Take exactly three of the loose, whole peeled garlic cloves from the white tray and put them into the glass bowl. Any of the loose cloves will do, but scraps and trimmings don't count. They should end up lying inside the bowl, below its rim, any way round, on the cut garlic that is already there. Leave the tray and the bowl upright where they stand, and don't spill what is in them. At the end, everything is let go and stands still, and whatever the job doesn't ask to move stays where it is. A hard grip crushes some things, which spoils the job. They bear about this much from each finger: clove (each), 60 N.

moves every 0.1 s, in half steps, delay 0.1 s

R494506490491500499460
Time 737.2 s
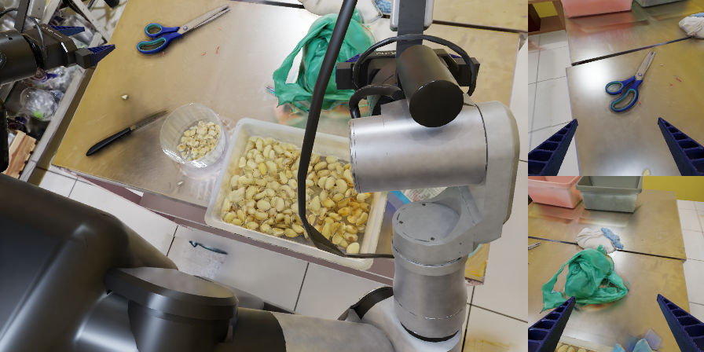C570 R530626338507558581600500491104e522627238 L383657392549557566581497442104e332645292

R488510481483498500460
R478516470477496500460
R474524461472498500463e537440479
R462536440470496499475e537436462
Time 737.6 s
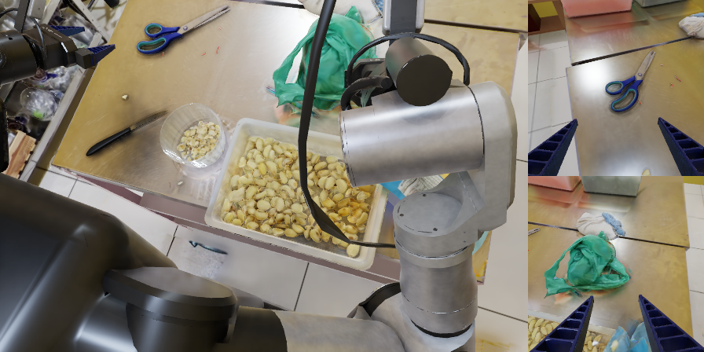C570 R527629333506569572600500492051e525622239 L383657392549557566581497442104e332645292

R453552422467494498490
R449564417463496497500
R450566421463496497500e519452478
R453572428463494499500e520446479
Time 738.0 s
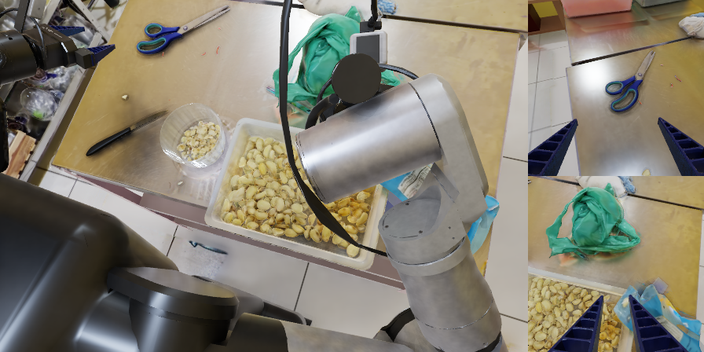C570 R517639318505584554600497495034e530613234 L383657392549557566581497442104e332645292

R458582430461494500500
R467578448463496499500
R477570464465496498500e514468531
R490558480470496499500e514464537
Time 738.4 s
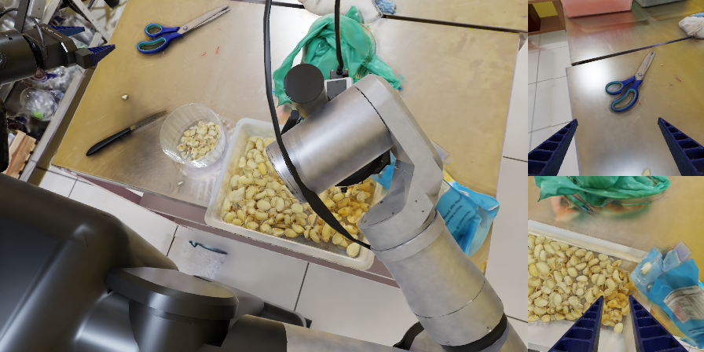C570 R510655305504595530600496499034e533607234 L383657392549557566581497442104e332645292

R497548486472496500500
R498532494481498501500
R497522497487500501500e504482526
R500510500493500498500e508476514
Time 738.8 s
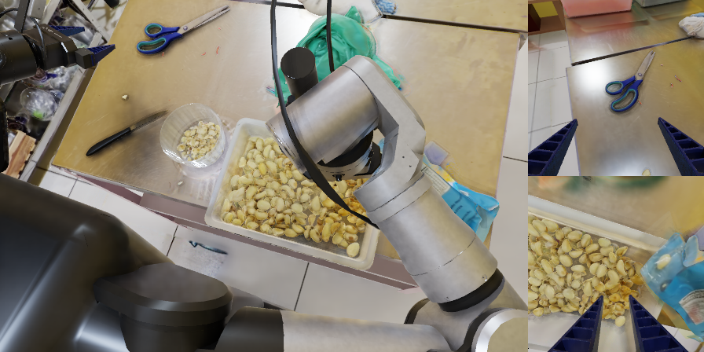C570 R508664303503599513600496502034e534604242 L383657392549557566581497442104e332645292

R503502501
R502500499
hold
hold
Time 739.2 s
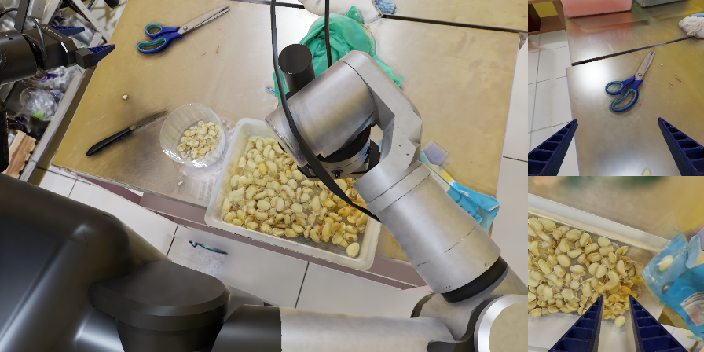C570 R509665303504599511600496502034e535602243 L383657392549557566581497442104e332645292

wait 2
R499520503500490500500
R499538503499480498500
R496554500497474499500e501500497
R496560500499470498500e501498497
R501548497499476496500
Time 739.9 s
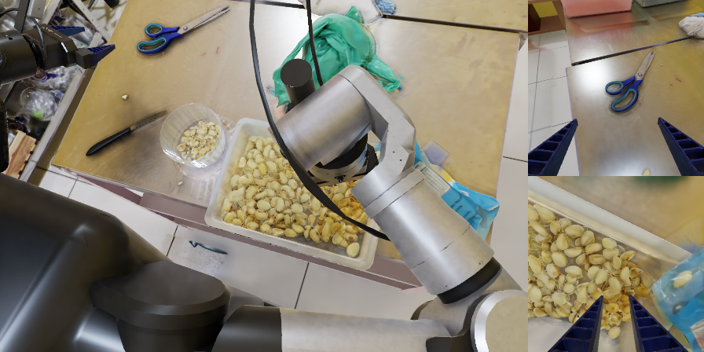C570 R508674304504599513598494520034e534603243 L383657392549557566581497442104e332645292

R499534496497482497500
R500522500499490498500
R500516500
R500510500
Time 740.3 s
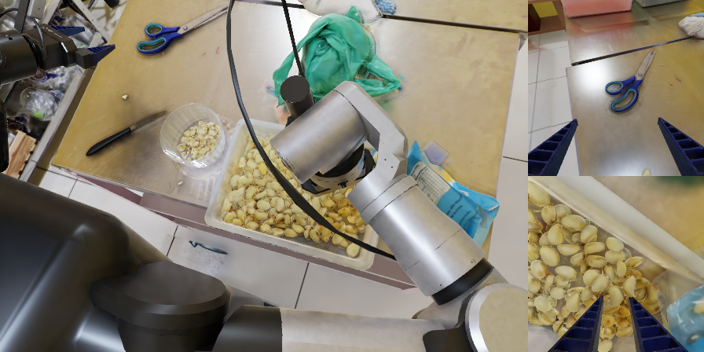C570 R508679303504599512596493528034e534604243 L383657392549557566581497442104e332645292

R498508501
R498504501501500502466e503490501
R500502500501500502466e503488501
R503500501500500500480
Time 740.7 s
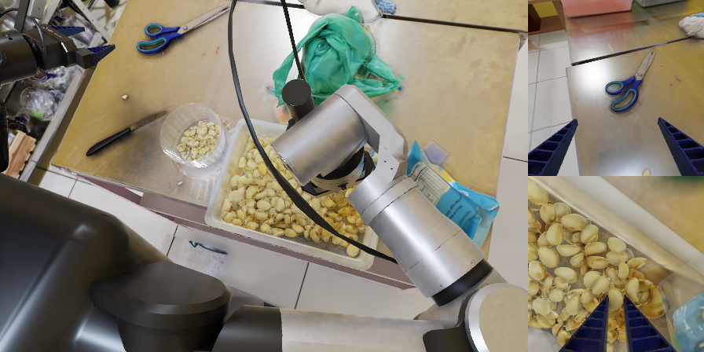C570 R508680303503599512596493528018e534604243 L383657392549557566581497442104e332645292

R500500500500500500484
R500500500500500500484
R500500500500500500484
R500482500
R500464500
R501434504
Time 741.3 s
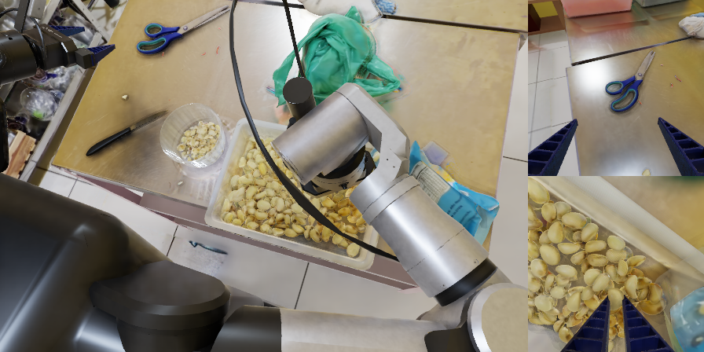C570 R508678303503599511596494528017e535602243 L383657392549557566581497442104e332645292

R501416504
R502444506
R501482504
hold
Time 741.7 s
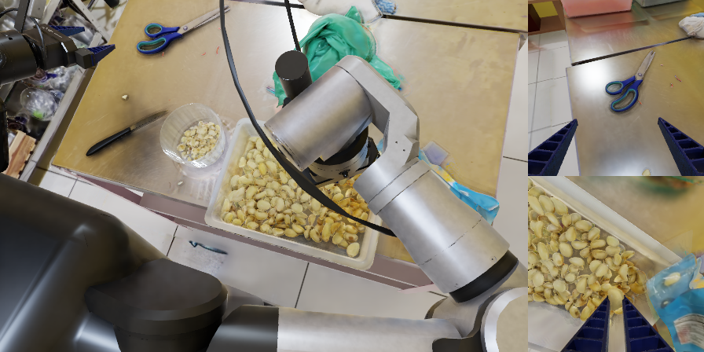C570 R508666303503599512596493528017e536596244 L383657392549557566581497442104e332645292

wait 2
R478486509
R455472517497498499490
R417476534496496501490
R394486543e470516617
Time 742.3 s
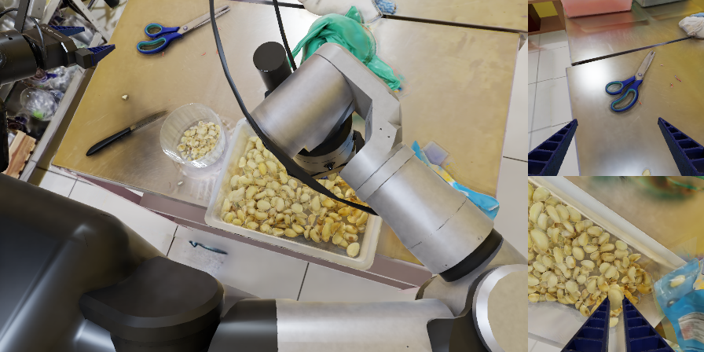C570 R502663306504599510596494527017e534598251 L383657392549557566581497442104e332645292

R385494546496494501490e459506623
R389496545496494500490
R386498544496496500490
R387500546496496501490
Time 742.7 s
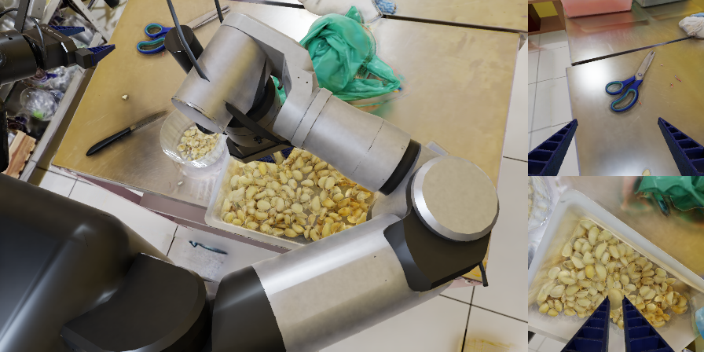C570 R478662314502600507595496530017e524602275 L383657392549557566581497442104e332645292

R389500545494496502490e421482597
R389500545494496500490e417470590
R389500547
R387502546496498500490
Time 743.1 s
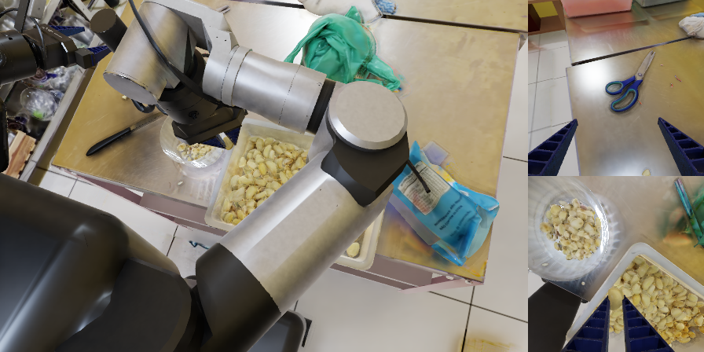C570 R454662323501600504595498533017e507601295 L383657392549557566581497442104e332645292

R394522543
R404542541496498501490e411484541
R443562524e448488522
R482572515497500499490
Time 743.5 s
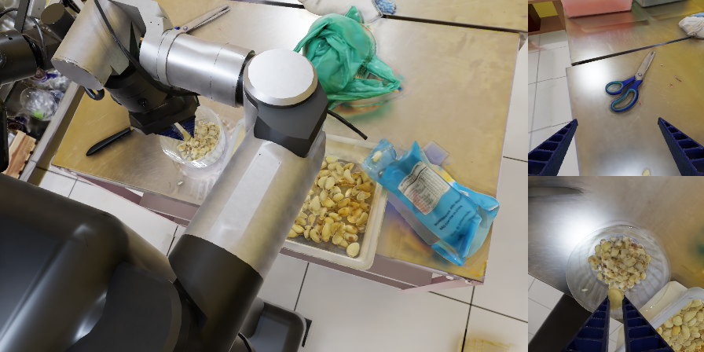C570 R432669332499600501594500534017e489601305 L383657392549557566581497442104e332645292

R499562503
R500546500
R501526502e499492503
R500516500e500484504
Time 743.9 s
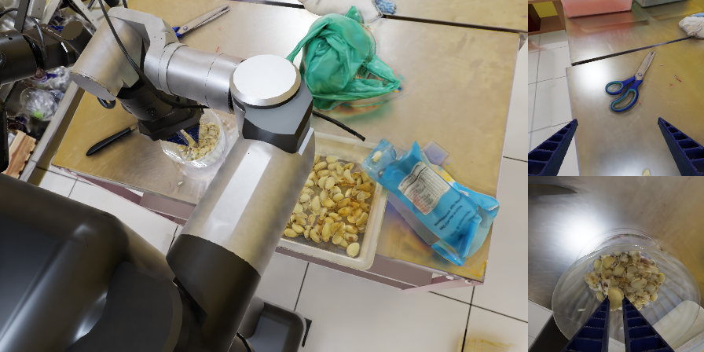C570 R432678332500600499594501535017e486603305 L383657392549557566581497442104e332645292

R504506505502500499514
R501504502502500499508
R500500500500500500506
hold
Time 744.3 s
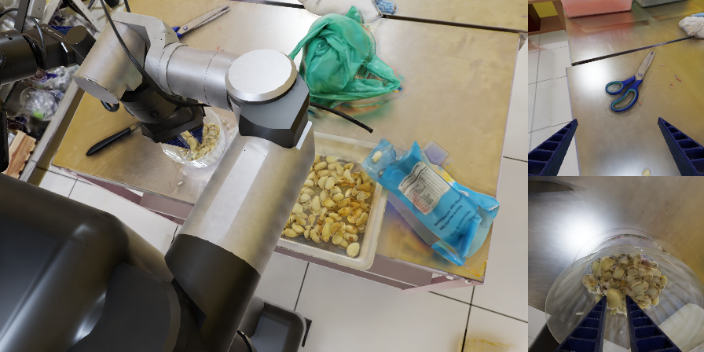C570 R432680332500600500594500534025e486601305 L383657392549557566581497442104e332645292

hold
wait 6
R498480501
R498458501
R509430496502504499500
